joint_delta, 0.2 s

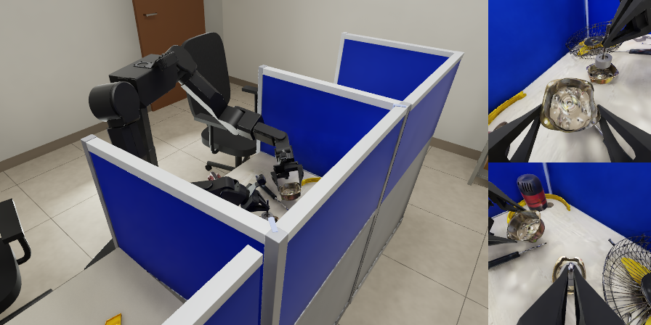R joints -15 9 8 -93 -15 16 52, 514 -145 111, 75 33 -57, 41 -91 1, 7. L joints 40 -15 -31 55 3 -52 0, 561 26 90, 37 -84 -39, -93 -29 -23, 83. Camera 732 -1009 912, -27 78 -56, 94 33 0

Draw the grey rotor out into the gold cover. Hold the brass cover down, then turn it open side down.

R500500501510495504498493 L500500500500500500500481
